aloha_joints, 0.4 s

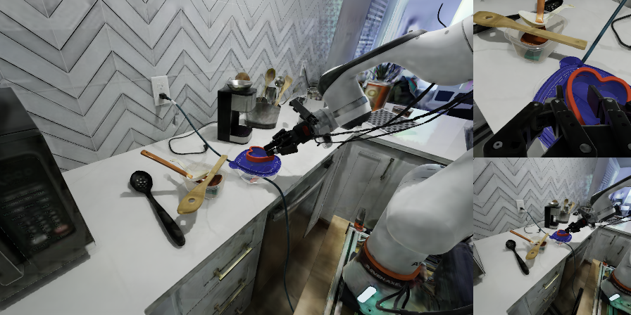R joints -10 -28 -27 -159 64 129 56, 420 -93 126, 63 56 -53, 68 -74 2, 35. Camera 153 501 488, 48 -70 -53, -81 -59 5
[-0.168, -0.482, -0.467, -2.770, 1.115, 2.244, 0.975, 0.40]

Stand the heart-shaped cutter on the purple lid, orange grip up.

[-0.246, -0.631, -0.440, -2.743, 0.945, 2.149, 1.190, 0.96]
